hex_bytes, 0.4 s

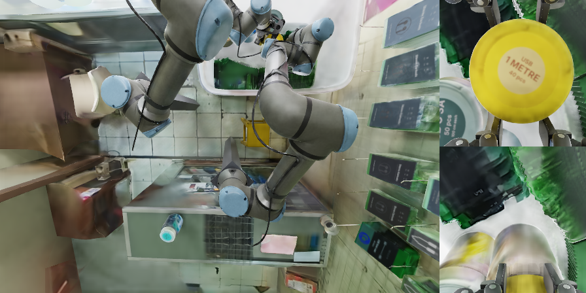R 280 1037 335, -20 97 10, -48 0 -88, 41. L 183 1044 386, 25 97 -6, -48 7 -87, 40. Camera 1257, -5 98 -20, 100 6 0

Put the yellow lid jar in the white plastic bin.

8398058EB8008008008A57C28128EC8008008008BF
